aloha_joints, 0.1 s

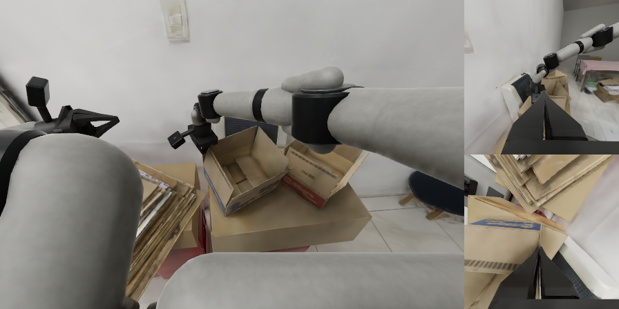R joints -69 -21 -79 -36 -3 16 -64, 554 161 179, 5 8 -100, 85 52 8, 2. L joints -26 104 -50 -103 97 -42 -81, 429 333 396, 40 -92 1, -92 -40 -1, 0. Torso joints 681. Base. Camera 64 60 647, 71 -1 -70, 0 -100 1
[-0.461, 1.821, -0.878, -1.804, 1.693, -0.737, -1.408, 0.00, -1.205, -0.364, -1.375, -0.623, -0.050, 0.277, -1.125, 0.02, 0.681, 0.000, 0.000, 0.000]

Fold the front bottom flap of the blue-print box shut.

[-0.461, 1.821, -0.878, -1.804, 1.693, -0.737, -1.408, 0.00, -1.169, -0.423, -1.327, -0.522, -0.119, 0.234, -1.150, 0.00, 0.681, 0.000, 0.000, 0.000]
